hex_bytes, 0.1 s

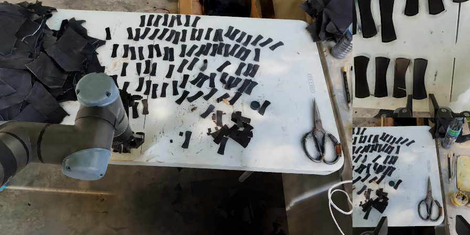R 373 340 210, 3 87 49, 100 0 -6, 88. L -152 726 249, 0 100 -4, 100 0 1, 25. Camera 753, 0 90 44, 100 0 0

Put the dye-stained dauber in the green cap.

8008008008008008000007FF802805800800800B93
